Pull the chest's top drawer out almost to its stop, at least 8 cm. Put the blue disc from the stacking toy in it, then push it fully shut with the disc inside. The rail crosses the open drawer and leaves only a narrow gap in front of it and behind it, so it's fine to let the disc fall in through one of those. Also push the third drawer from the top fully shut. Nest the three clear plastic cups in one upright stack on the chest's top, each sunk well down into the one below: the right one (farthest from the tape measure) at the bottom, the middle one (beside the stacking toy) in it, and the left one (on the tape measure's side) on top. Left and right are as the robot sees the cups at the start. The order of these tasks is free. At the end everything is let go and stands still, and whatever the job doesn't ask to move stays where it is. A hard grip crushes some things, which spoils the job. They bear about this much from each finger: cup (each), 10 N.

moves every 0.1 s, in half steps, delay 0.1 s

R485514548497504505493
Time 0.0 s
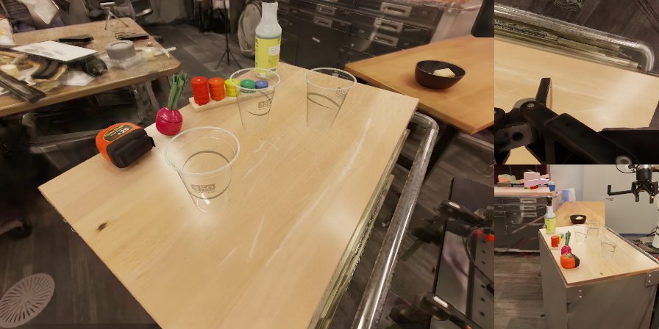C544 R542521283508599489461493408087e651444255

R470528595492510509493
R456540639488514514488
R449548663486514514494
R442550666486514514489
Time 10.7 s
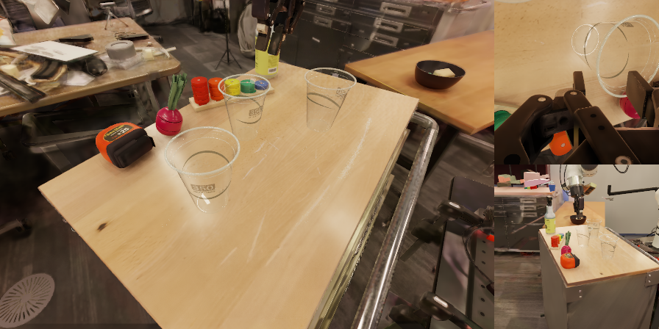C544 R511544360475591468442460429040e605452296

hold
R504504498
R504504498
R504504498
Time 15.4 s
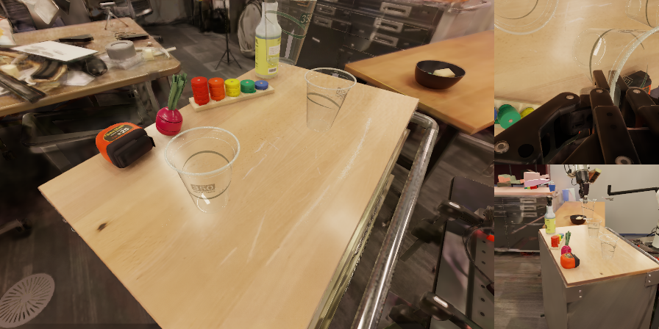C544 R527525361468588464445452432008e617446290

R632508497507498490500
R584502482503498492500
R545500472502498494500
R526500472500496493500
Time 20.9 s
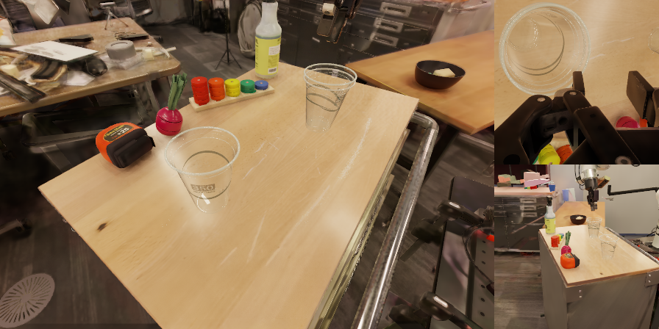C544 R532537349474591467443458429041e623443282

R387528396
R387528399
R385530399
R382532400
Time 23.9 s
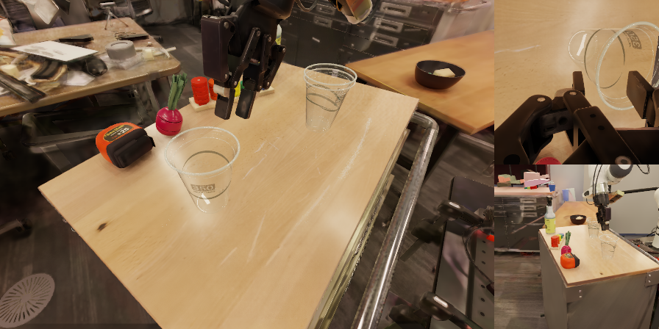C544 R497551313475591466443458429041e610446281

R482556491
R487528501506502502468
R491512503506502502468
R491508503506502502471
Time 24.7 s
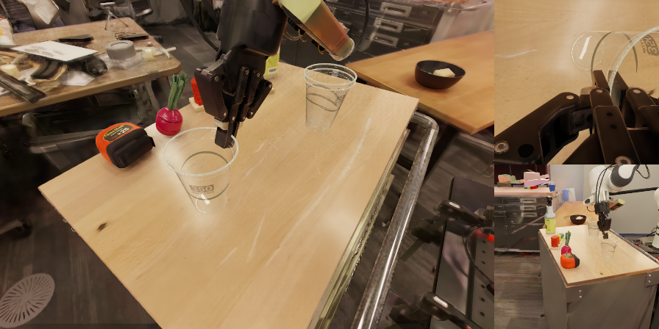C544 R494558311474591467443459429008e606448283

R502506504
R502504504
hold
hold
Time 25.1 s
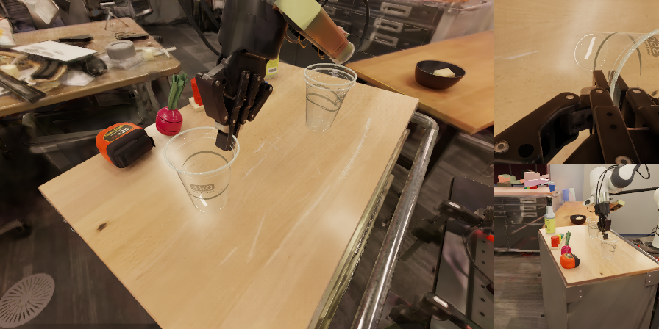C544 R494559311474591468443459429008e606448283

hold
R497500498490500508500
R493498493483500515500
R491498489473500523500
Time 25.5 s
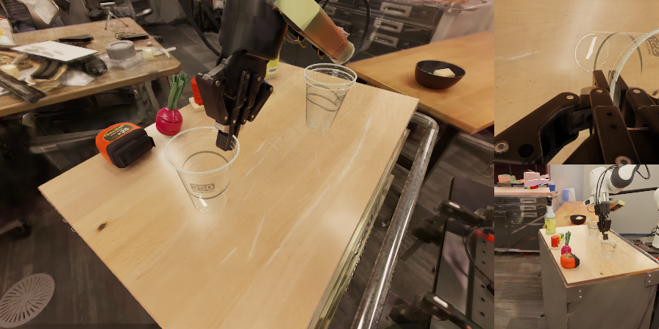C544 R494559311473591467443458430008e606448283

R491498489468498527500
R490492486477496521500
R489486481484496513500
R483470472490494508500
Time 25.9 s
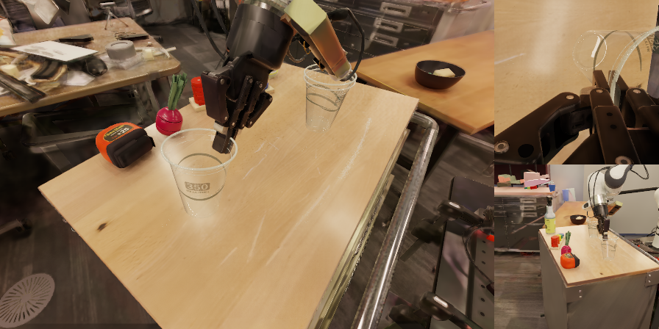C544 R492560310465584458446445436008e605448285

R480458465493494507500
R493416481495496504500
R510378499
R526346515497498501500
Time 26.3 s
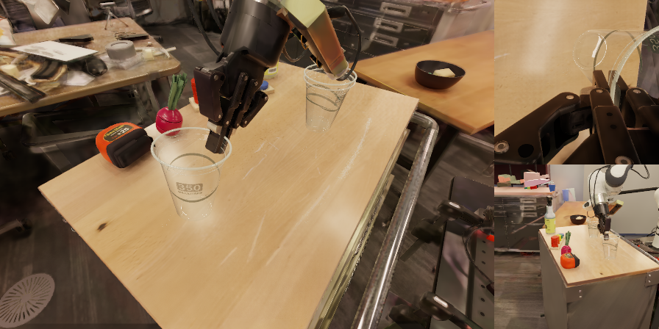C544 R490556308464583457448444436008e607448284

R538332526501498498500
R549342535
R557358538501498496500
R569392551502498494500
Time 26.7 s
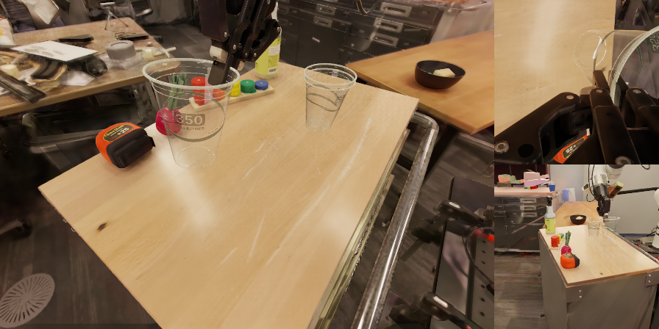C544 R494535313464583458447445435008e615444279

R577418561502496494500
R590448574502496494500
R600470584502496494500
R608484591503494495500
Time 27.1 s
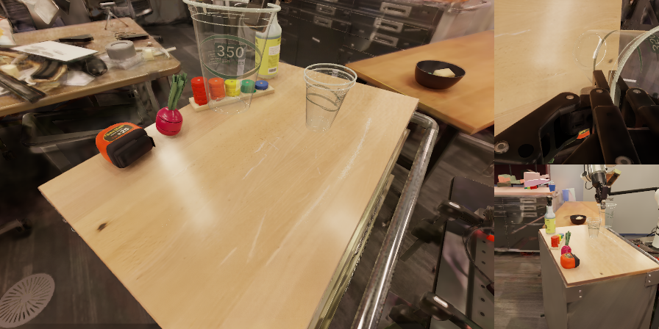C544 R506524323466586461445448435008e621443277

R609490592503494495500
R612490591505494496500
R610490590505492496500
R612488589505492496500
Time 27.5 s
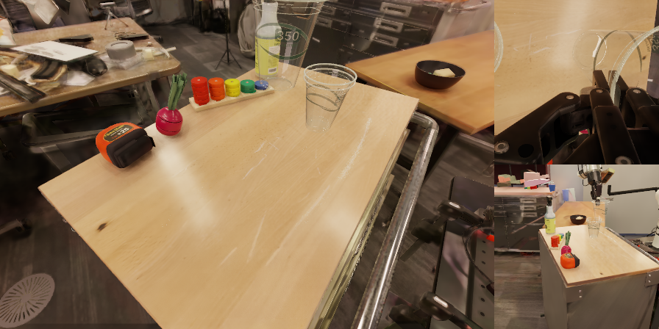C544 R522525340469588464442453433008e624443279

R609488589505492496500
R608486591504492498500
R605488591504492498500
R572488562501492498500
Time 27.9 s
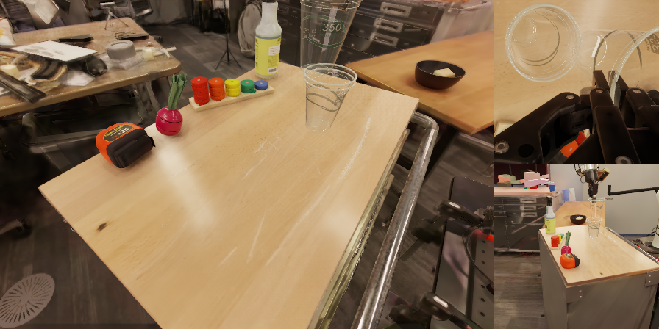C544 R537525353472590468441457432008e626443280

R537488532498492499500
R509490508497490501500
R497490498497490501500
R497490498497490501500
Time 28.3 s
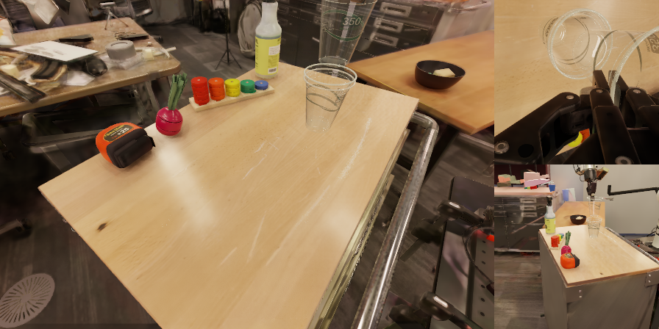C544 R546525361472591469440459431008e626443282

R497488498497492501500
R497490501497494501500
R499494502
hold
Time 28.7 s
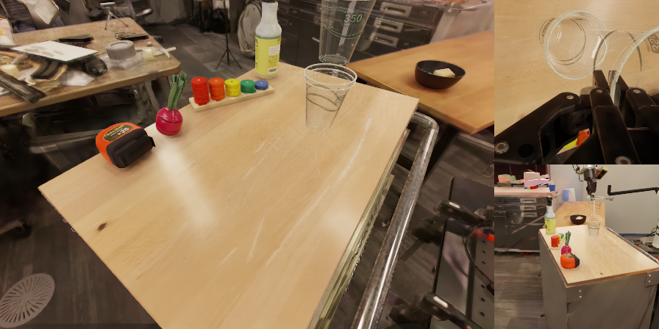C544 R546524361473591467443458430008e626443282

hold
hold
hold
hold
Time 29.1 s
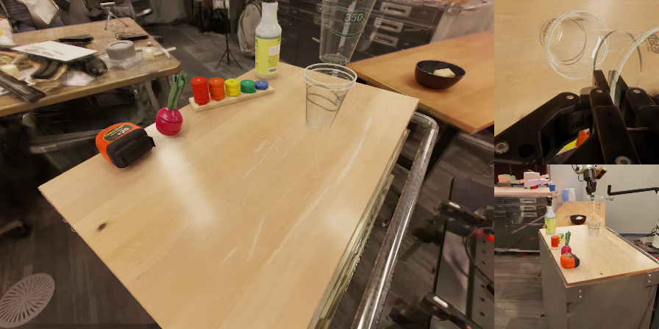C544 R546524361474591467443458430008e625443283

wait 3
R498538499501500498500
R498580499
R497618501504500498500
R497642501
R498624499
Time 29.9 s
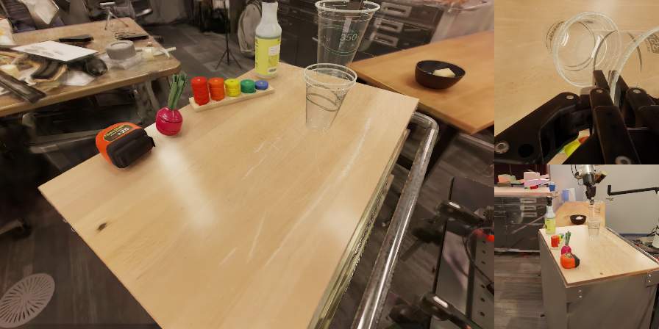C544 R546533361475591466443458429008e624444285

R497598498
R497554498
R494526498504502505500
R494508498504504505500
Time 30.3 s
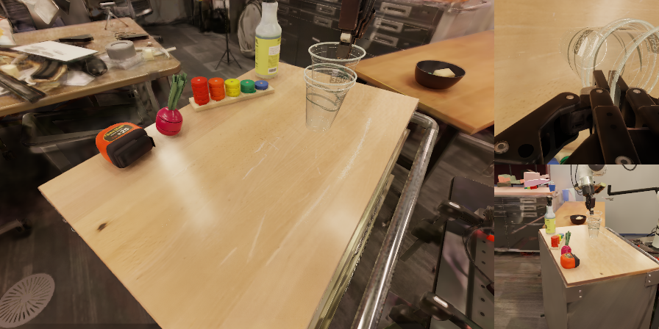C544 R546547362477591466443459429008e621445288

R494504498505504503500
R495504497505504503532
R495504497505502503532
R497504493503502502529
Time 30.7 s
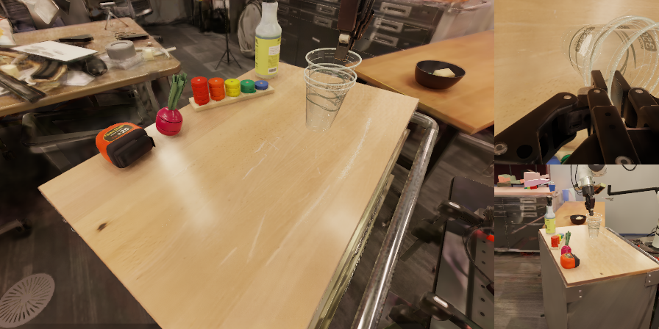C544 R546548362476591467443459429011e620445289

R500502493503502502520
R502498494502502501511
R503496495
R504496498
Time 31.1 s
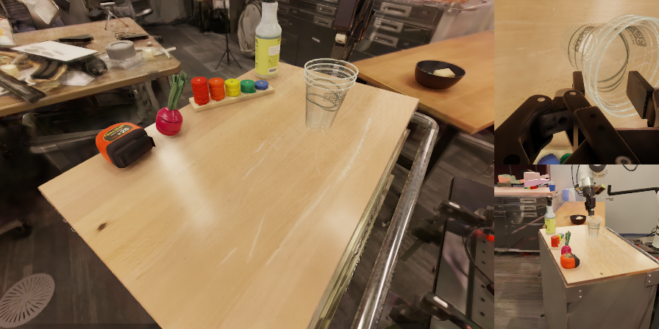C544 R545549361475591468443460429041e621445288

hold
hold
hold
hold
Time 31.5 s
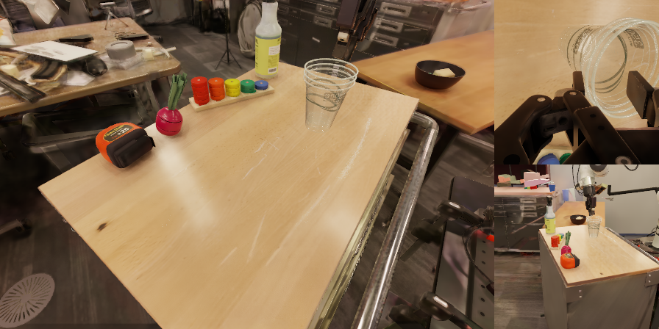C544 R546548361475591469443460429041e622444287

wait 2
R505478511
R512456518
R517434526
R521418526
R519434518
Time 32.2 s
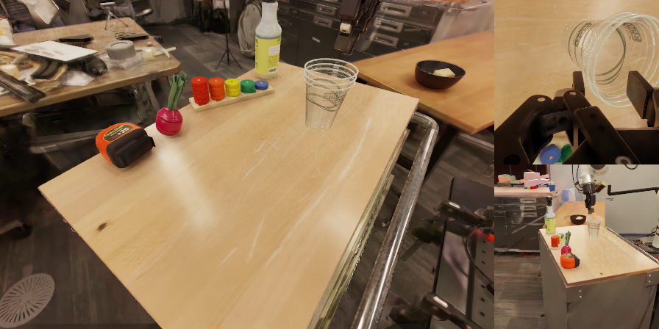C544 R547544363473591470442459429041e623444286

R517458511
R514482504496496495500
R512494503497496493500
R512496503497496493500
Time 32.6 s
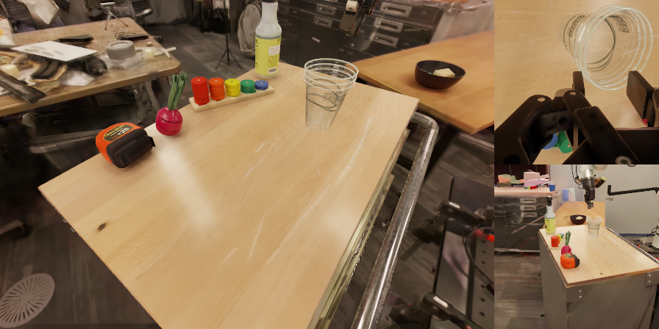C544 R548537365472591470443459429041e624444285

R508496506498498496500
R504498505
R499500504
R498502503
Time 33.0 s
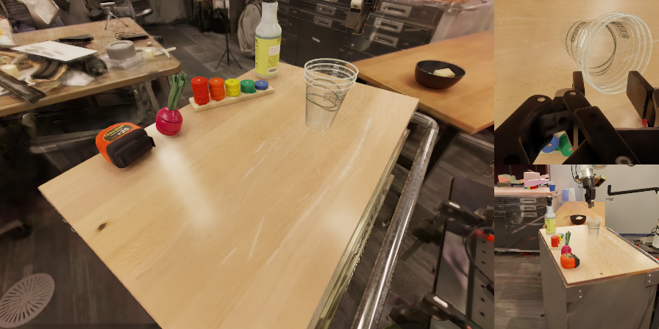C544 R549537365474591468443459429041e624444285

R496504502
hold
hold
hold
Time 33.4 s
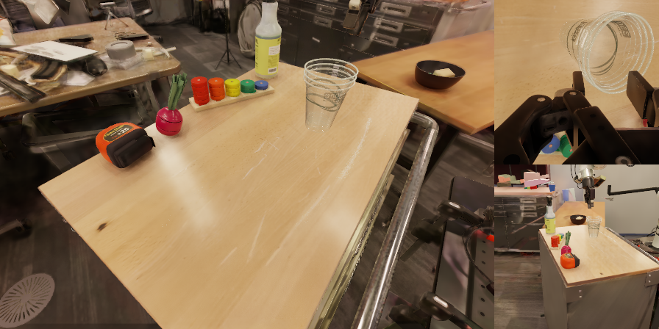C544 R549537365474591468443459429041e623444286

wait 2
R503502502498500499500e498502503
R514510514493502503500e492506519
R530524534485502504500e482514541
R549540557476504511500e471526569
R567558580469506518500e462540597
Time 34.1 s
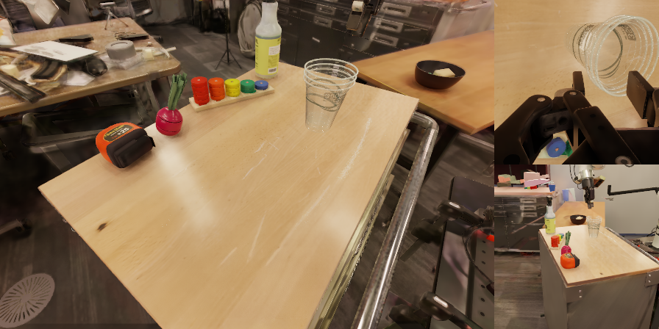C544 R551538366475591466442458430041e623444288

R582572600467506524500e453558620
R597582615468506529500e450576637
R611586622472506532500e449596649
R623588625478504533500e452614651
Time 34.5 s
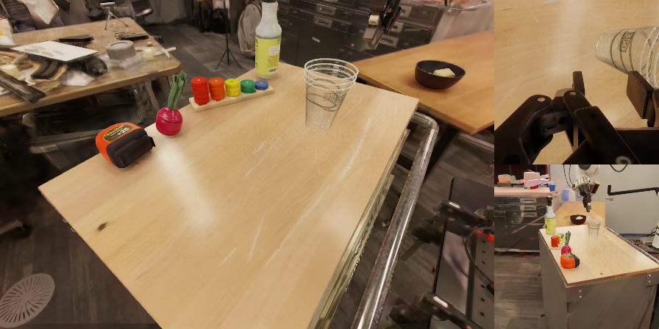C544 R567548380463580452443440444041e618452304

R633588622485500533500e458632650
R637586615493496532500e466648645
R636584603501490532500e475660635
R627582587506482528500e484668621
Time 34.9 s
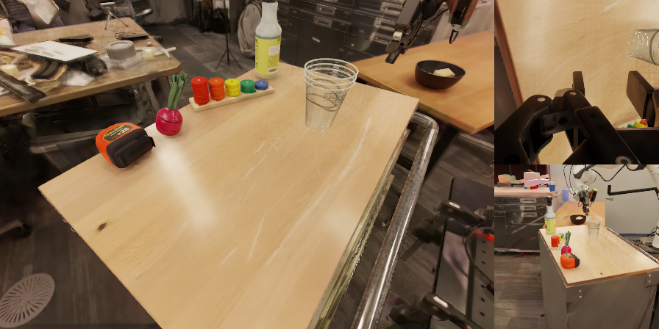C544 R590560395448567446453425453041e614468324

R615578569509474526500e494672607
R599576549512468522500e501670589
R583572531511462519500e507664572
R565568514508460517500e513652557
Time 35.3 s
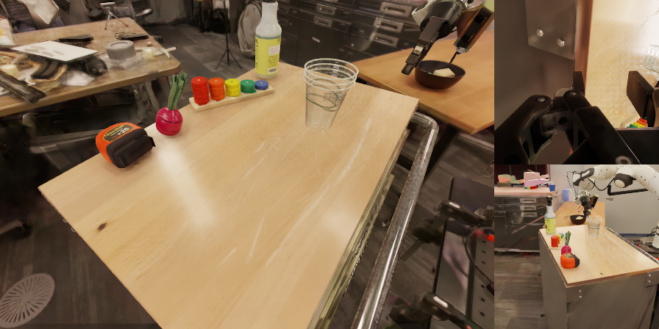C544 R608570402443559443468420449041e613489339

R550562504506458516500e519636544
R537554498504462515500e521616533
R528542497504468512500e521592523
R519526503504476508500e519564515
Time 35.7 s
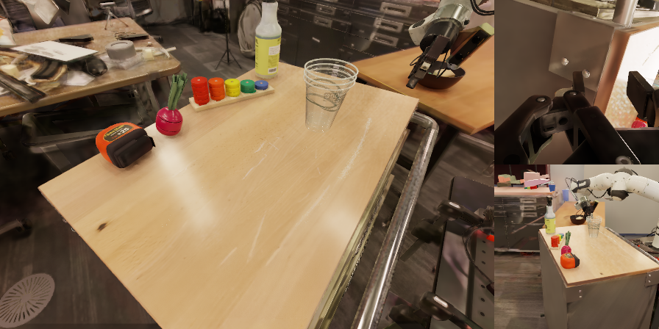C544 R616580401448554434484418445041e614507345

R513510509506484506500e516536508
R507498514508490503500
R505490518509494504500
R504486519509496504500
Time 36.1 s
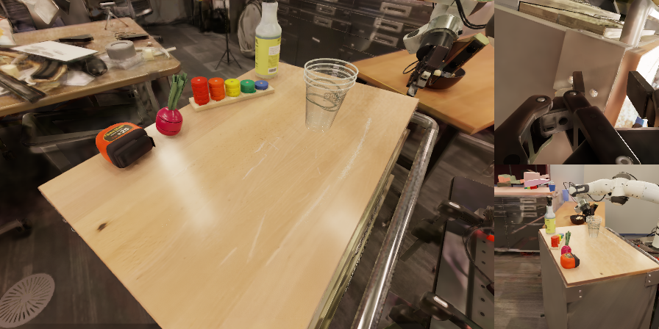C544 R617584399452552429489417446041e615515346

R504486519509496504500
R504488519509498504500
R502490516508498503500
R502496508
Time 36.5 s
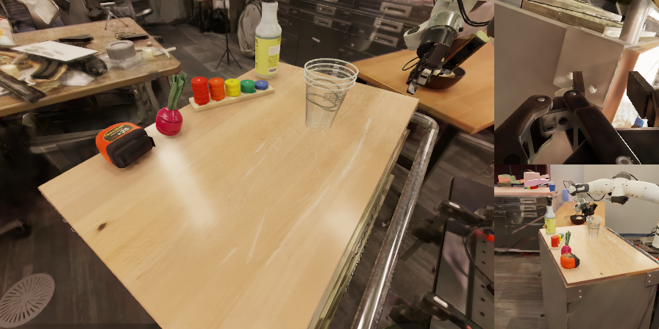C544 R618582401452553430491418444041e616514346

hold
hold
hold
R507528471508502510500
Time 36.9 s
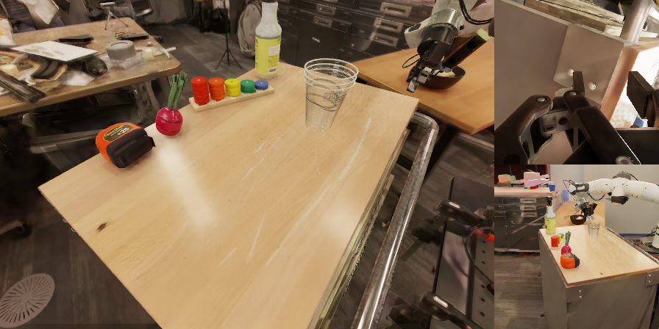C544 R618582402452554431492419442041e616514346

R516554443513504521500
R523578419518508527500
R524592403522510529500
R519594395523512530495
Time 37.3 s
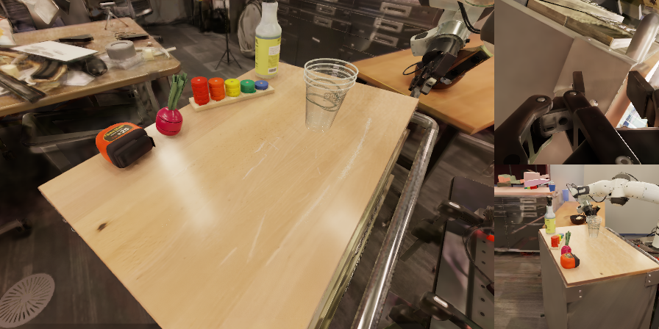C544 R620589396446552433501422438041e612516345

R513590393525512531495
R489584394527514532500
R468582397527514532500
R441568415523512527500
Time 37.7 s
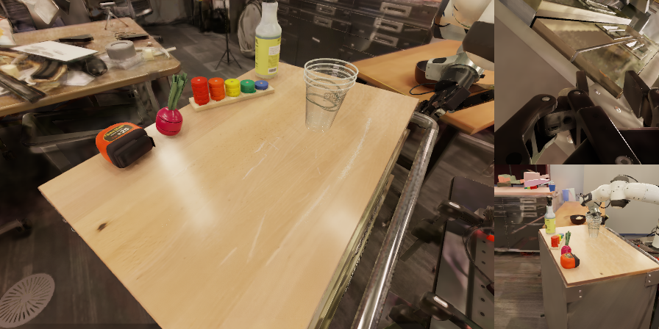C544 R624602382435548441512430430036e605518343

R425554433521510523500
R418534465514508512500
R420516490509506504500
R441504494506504499500
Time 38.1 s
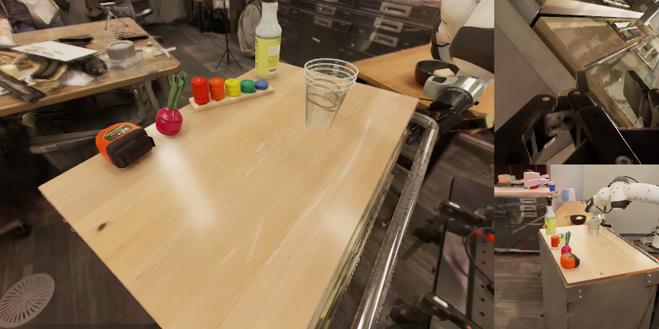C544 R615610375428544446519438424036e598519340

R460498492503506499500
R465496484502508501500
R461494479502510501500
R456494473502508501500
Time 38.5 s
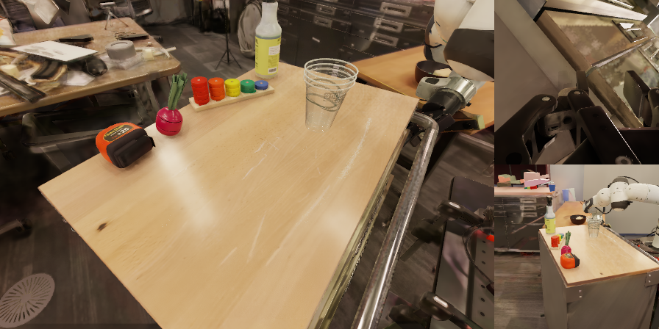C544 R612611375429545446519439423036e595519339

R453494469502508501500
R453494469502508501500
R453494469503508502500
R454492472503506502500
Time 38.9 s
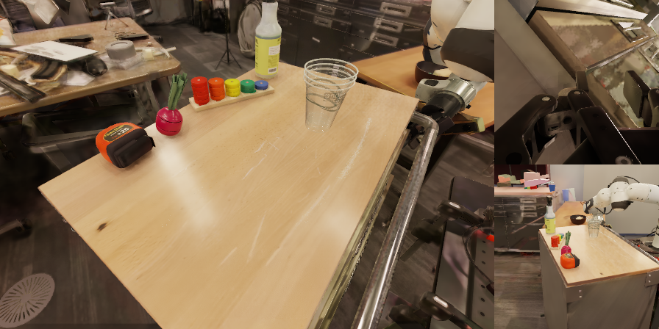C544 R609611372429545446518438424036e593519337

R456492473503506502500
R460492478503506502500
R463492483503506502500
R466490487503506502500
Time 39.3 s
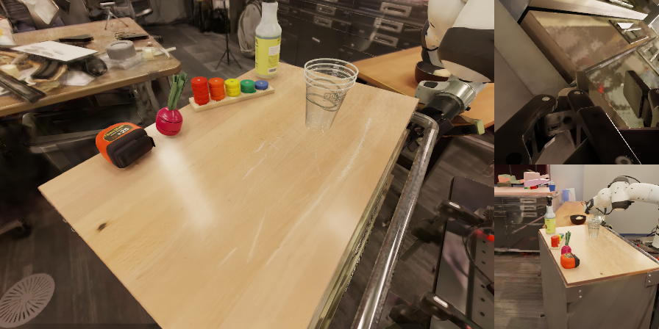C544 R608611370429546446518438423036e590518336

R467490488503506502500
R469490489502506504500
R469490489501506503500
R469490489499504504500
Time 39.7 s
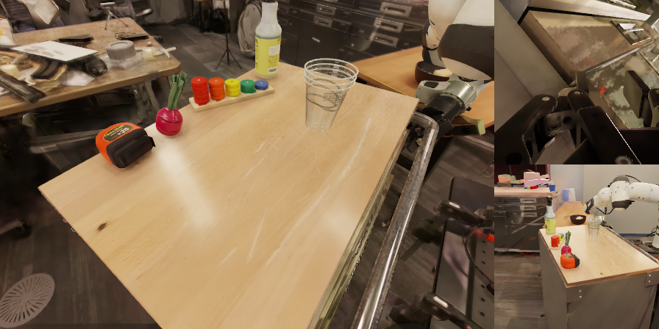C544 R608611369429547448517439423036e589517335

R469490489499504504500
R469490489
R469490489
R469490489
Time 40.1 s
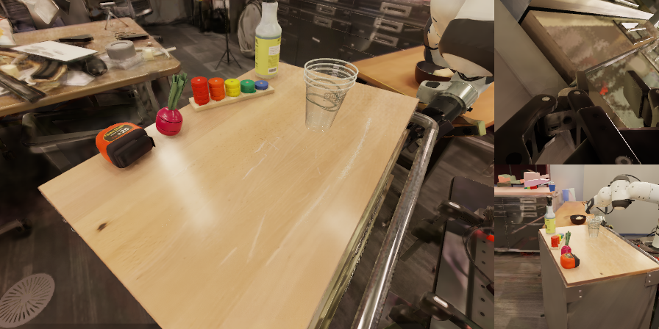C544 R608611369428547449516440422036e589516335

R469488489
R469488489
R477488487
R485488483
R486488478
R483488474
R486488471
R491488470
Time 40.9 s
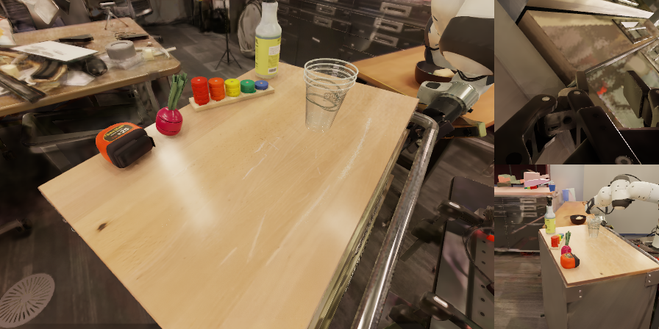C544 R607611369428547449516440422036e589515335

R498490463
R504488457
R516488448
R525488440
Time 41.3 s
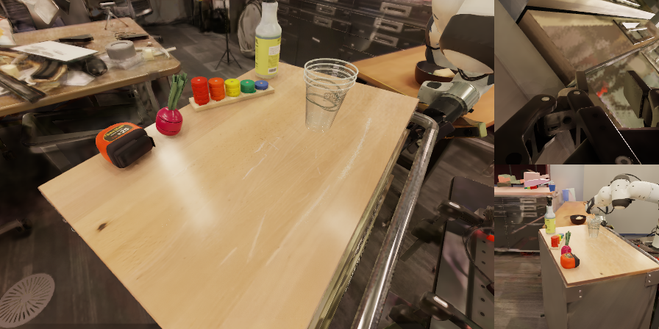C544 R607611369427547450516441421036e589515335

R534490434493500503500
R540488428493498503500
R545488425492498502500
R548488424492496502500
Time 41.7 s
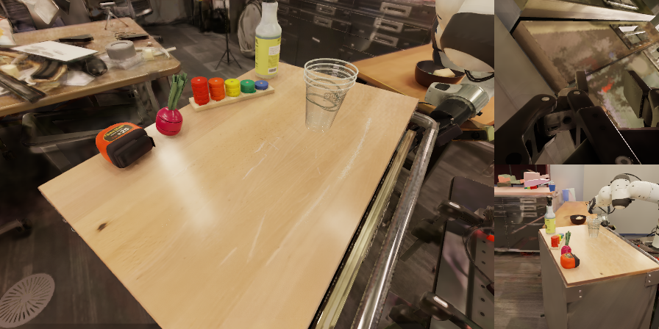C544 R611611366426547452515442420036e590514335

R548488424492496502500
R547488426490496501500
R547488426491494499500
R547488426491494499500
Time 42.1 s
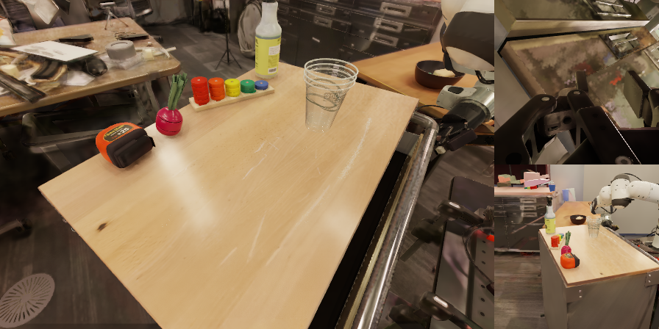C544 R616611362426547453515442420036e591514336

R548488424491494499500
R548488424490494501500e508496506
R549488422490494501500e513494506
R551488423492494502500
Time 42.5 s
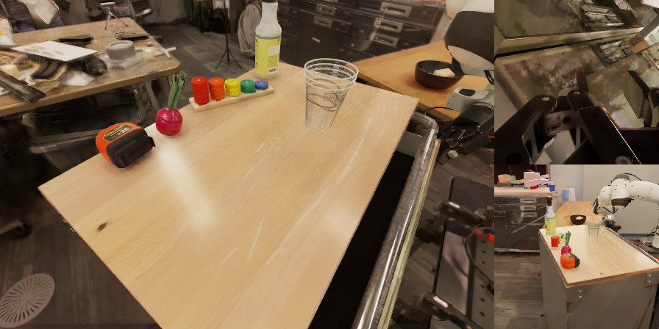C544 R622611357426548452515442420036e592514337

R543490440492496502500
R536490457492496502500
R531490479492496502500
R530490498492496502500e537488517
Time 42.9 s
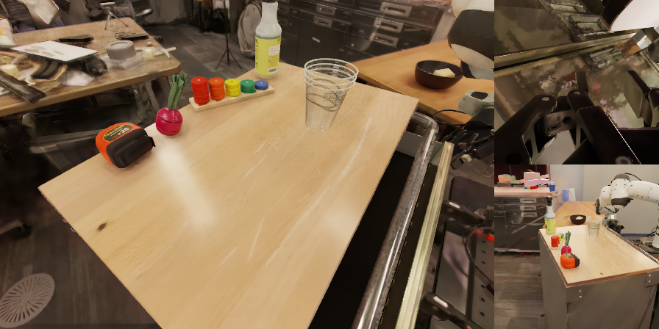C544 R627611354426547452515442420036e595514338

R534496528488500492500e542492521
R538504554485504483500
R532530564478506476489
R521556562473506472489
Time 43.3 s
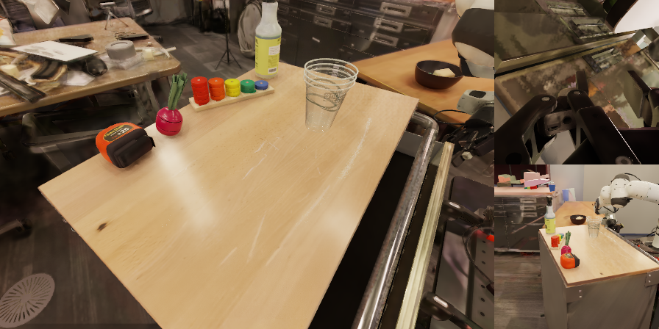C544 R629612357428548450512438422034e598515340

R504592548467506471477
R496622536462506470486
R485632512464506474477
R481632497468506479486e528574512
